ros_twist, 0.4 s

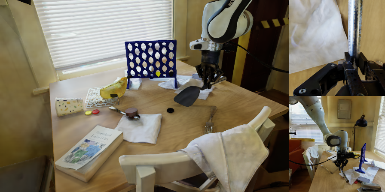R 529 -10 66, -1 1 -100, -99 11 1, 19. Camera 161 717 451, 65 -59 -48, -70 -71 -7

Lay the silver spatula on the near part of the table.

twist: {linear: {x: -0.085, y: -0.089, z: -0.001}, angular: {x: 0.00, y: 0.01, z: 0.71}}
gripper: {position: 0.000}
